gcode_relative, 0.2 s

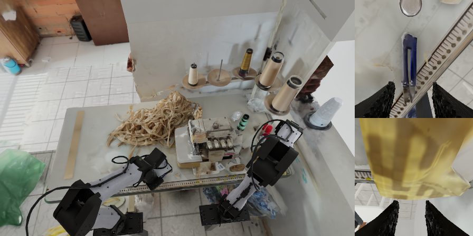R 169 -477 67, -28 0 -96, 4 -100 -2, 33. L 165 63 39, 6 -11 -99, -84 -55 1, 46. Camera -111 -36 990, 54 -3 -84, -10 -99 -2

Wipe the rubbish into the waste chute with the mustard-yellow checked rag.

T1 G91 G1 X-0.2 Y0.3 Z-9.7 A0.2 B0.2 C0.1 S33.2
T2 G91 G1 X-0.5 Y-0.6 Z-5.2 A0.1 B-0.4 C-0.3 S46.2
